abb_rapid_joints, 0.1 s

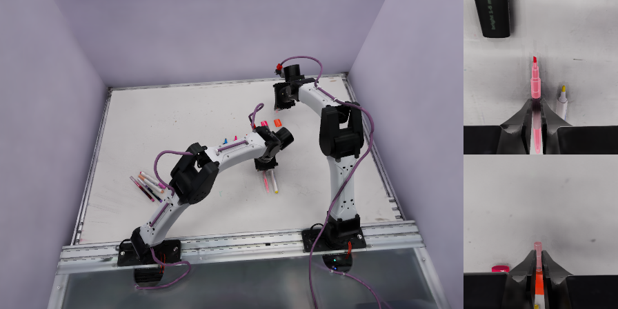R joints 9 132 106 -29 -6 6, 544 -197 49, 54 20 -82, 13 -98 -15, 8. L joints -58 136 114 -57 -16 -62, 273 -104 24, 32 -1 -95, 9 -100 4, 9. Camera -137 27 889, 48 -2 -87, -7 -100 -2
T_ROB_R: MoveAbsJ [8.8,131.6,106.2,-28.9,-6.4,6.3], vmax, fine, tool0;
T_ROB_R: g_MoveTo 7.8;
T_ROB_L: MoveAbsJ [-57.9,136.3,114.4,-57.0,-16.0,-61.8], vmax, fine, tool0;
T_ROB_L: g_MoveTo 8.7;

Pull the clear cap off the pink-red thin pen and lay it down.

T_ROB_R: MoveAbsJ [7.7,133.0,104.9,-26.3,-6.5,4.7], vmax, fine, tool0;
T_ROB_R: g_MoveTo 0.3;
T_ROB_L: MoveAbsJ [-58.4,137.3,113.1,-57.6,-18.0,-63.1], vmax, fine, tool0;
T_ROB_L: g_MoveTo 0.0;
